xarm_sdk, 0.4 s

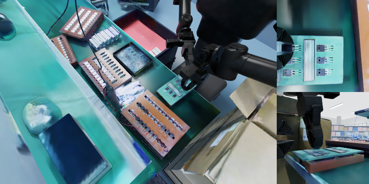R 229 20 76, 66 75 0, 0 0 -100, 9. L 335 84 55, 20 -1 -98, -7 -100 0, 15. Camera 780 220 757, -30 -35 -89, -75 66 -1
right.set_servo_cartesian([228.8, 19.6, 76.5, -90.1, -0.2, -41.2])
right.set_gripper_position(84)
left.set_servo_cartesian([335.4, 84.3, 54.6, -179.8, -11.8, -3.9])
left.set_gripper_position(134)

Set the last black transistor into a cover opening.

right.set_servo_cartesian([228.7, 19.7, 76.5, -90.1, -0.2, -41.1])
right.set_gripper_position(93)
left.set_servo_cartesian([334.9, 83.9, 49.6, -179.9, -11.7, -3.9])
left.set_gripper_position(0)
